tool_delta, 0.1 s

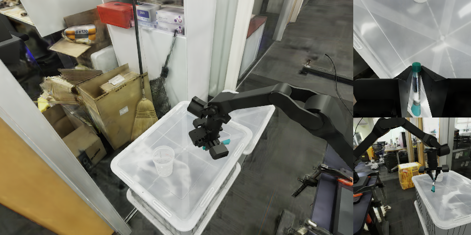R 92 631 461, -12 99 3, -35 -7 93, 12. Camera 729, -3 70 71, 100 5 0

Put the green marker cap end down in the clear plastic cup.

R535510440489528518494
